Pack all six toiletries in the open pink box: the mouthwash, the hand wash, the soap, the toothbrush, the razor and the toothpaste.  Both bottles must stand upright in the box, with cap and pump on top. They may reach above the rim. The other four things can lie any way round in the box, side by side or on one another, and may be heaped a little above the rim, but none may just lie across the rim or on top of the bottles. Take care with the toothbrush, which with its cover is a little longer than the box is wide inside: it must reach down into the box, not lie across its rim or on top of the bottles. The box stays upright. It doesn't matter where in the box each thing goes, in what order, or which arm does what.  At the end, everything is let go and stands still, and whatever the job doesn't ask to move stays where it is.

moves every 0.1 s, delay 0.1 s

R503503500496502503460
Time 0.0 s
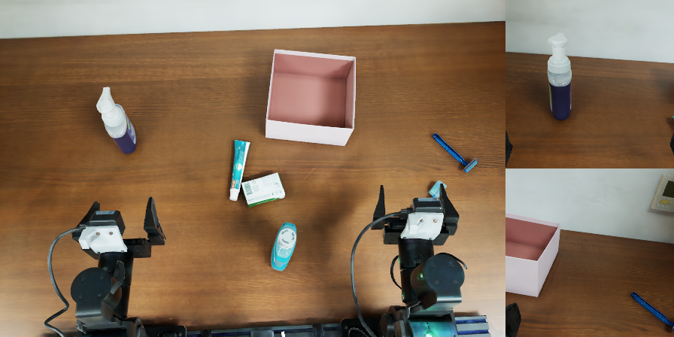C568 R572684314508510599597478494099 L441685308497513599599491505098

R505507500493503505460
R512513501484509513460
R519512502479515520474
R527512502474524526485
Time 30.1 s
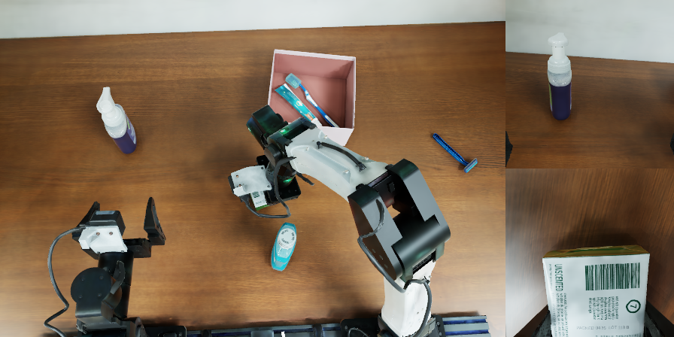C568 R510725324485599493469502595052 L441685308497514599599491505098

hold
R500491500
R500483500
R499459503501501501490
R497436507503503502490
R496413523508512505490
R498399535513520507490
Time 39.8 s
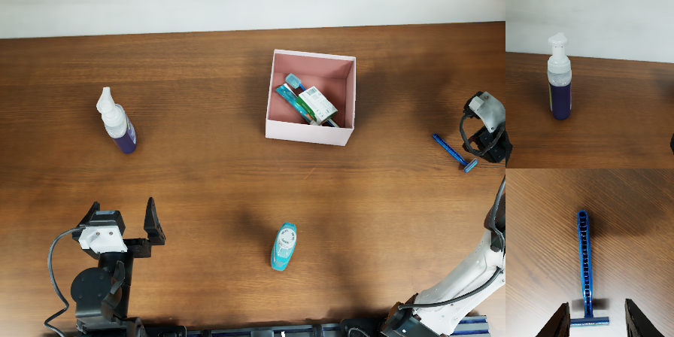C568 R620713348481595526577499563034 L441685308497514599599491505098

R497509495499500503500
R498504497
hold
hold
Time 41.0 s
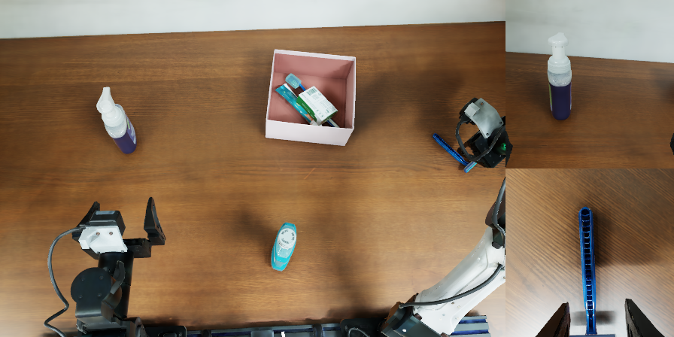C568 R620719349478594526577500564034 L441685308497514599599491505098

R489521503498498501500
R491510504
R494505503
R494504502
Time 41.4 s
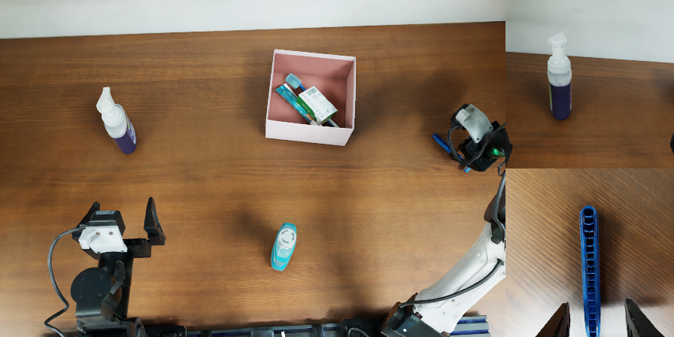C568 R619725349477594525576501565034 L441685308497514599599491505098

R494504502
R494504502
R494504502
R495503501
R498502501
hold
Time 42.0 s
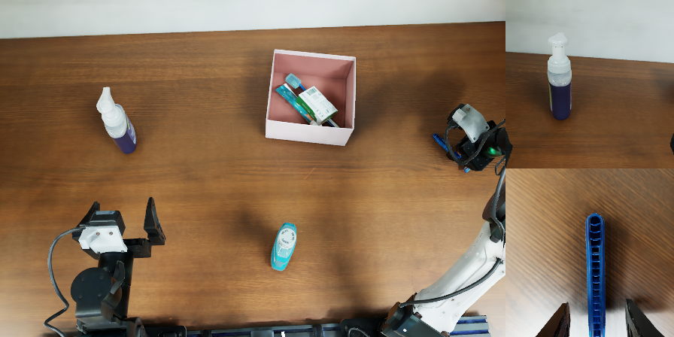C568 R617726349477594525575501566034 L441685308497514599599491505098

hold
hold
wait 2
R500503499
R499507498
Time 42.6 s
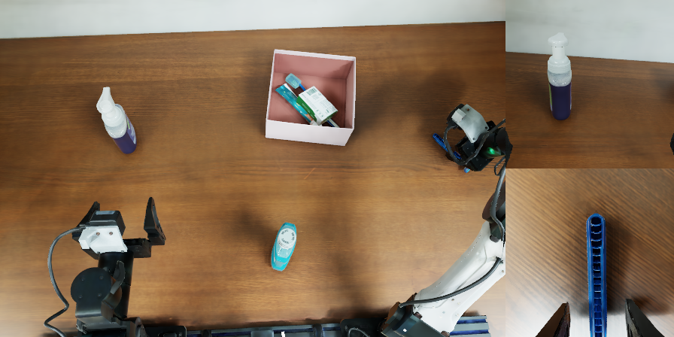C568 R617726349477594524576502566034 L441685308497514599599491505098

R499509497
R498509495
R497509494498501501466
R497509493497501501466
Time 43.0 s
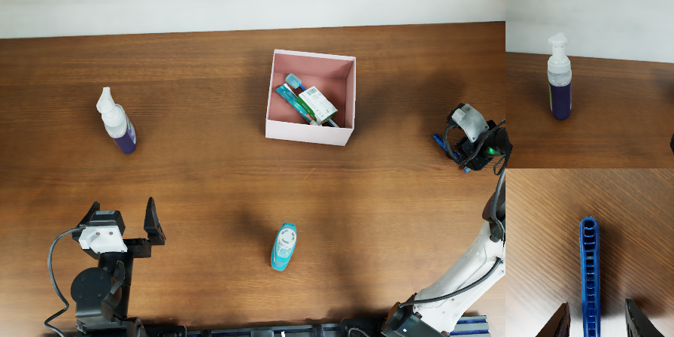C568 R618727351478594527576499565024 L441685308497514599599491505098

R495510490496500502487
R494510489496500502492
R494510489496500502492
R494510489495500502492
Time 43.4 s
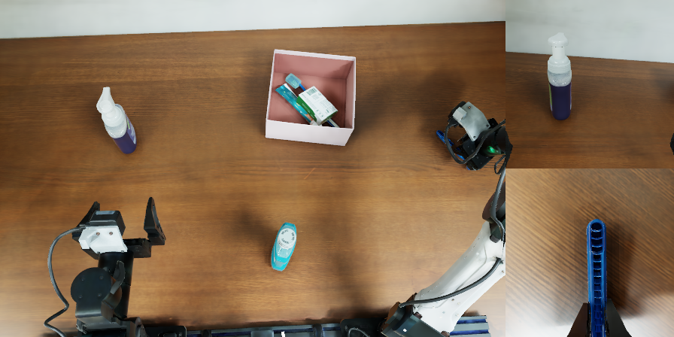C568 R619727352479593529576497565009 L441685308497514599599491505098

R493510488495500503492
R494510489496500502492
R494499490496500502492
R494489489495500502492
R488465492495501502492
R485442501498502500492
R475425519503502495492
R465414532507501492492
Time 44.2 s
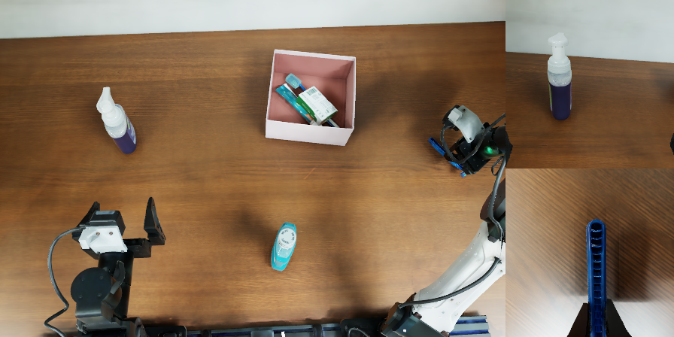C568 R612722347472594517576511565009 L441685308497514599599491505098

R451419534507502493492
R445429531505503495492
R441440529504505496492
R440444529504506496492
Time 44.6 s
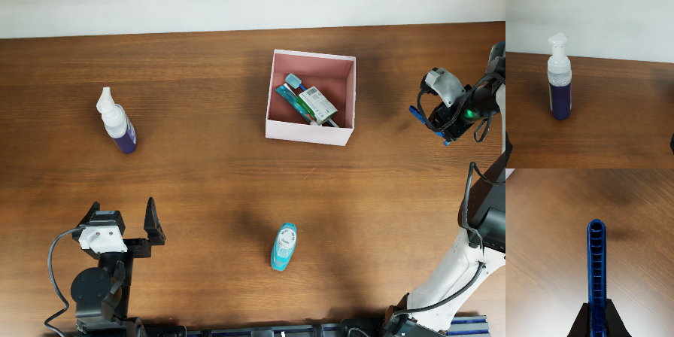C568 R592702357475595518574506567009 L441685308497514599599491505098

R437451530505507496492
R435458531505507497492
R433474530504507498492
R432488530502507499492
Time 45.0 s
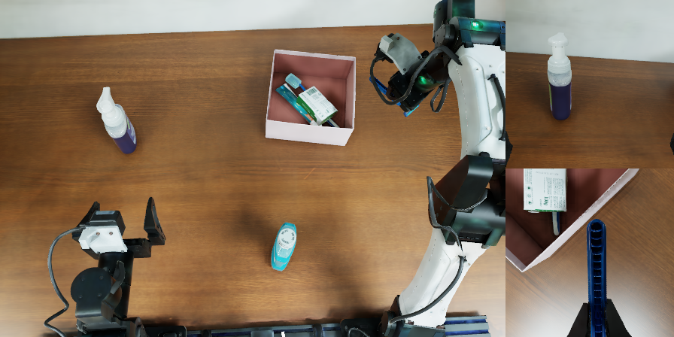C568 R567688366477595522574502568009 L441685308497514599599491505098

R435501528502507500492
R439505528504506500492
R454508524504506500492
R466509521504506500492
